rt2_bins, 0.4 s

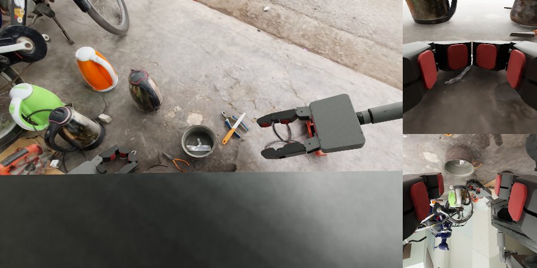R 424 -244 253, 1 85 -53, -100 1 1, 106. L 457 335 16, 73 -59 -35, -64 -76 -4, 0. Base. Camera 139 1 927, 41 -1 -91, -1 -100 0

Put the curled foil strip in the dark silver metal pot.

0 128 128 128 128 128 128 0 143 112 130 129 127 128 255 128 128 128
